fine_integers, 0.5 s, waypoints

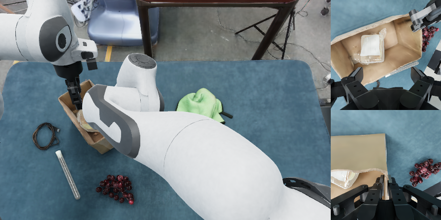R 476 141 153, -26 37 -89, -82 -58 -1, 6. L 562 249 233, -36 5 -93, -88 -34 33, 85. Camera 252 -38 876, 39 0 -92, 1 -100 0
47624,14061,15269,-25395,13143,6034,582,56185,24886,23308,23832,-16950,-4902,8473

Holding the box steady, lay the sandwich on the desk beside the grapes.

47643,14054,15278,-25395,13141,6030,0,56398,24899,8941,24474,-16625,-4885,8464
